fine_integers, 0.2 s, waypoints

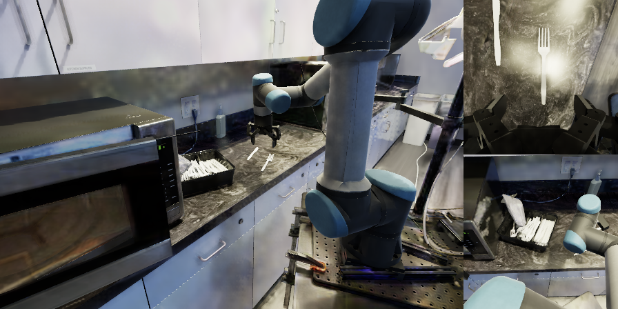R 378 -364 120, -3 -20 -98, -99 13 0, 85. Camera 223 598 508, 27 -87 -41, -96 -30 -1
37758,-36444,11978,19698,-22400,1991,8495

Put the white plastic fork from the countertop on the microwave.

37099,-38666,9390,19689,-22391,2025,4500
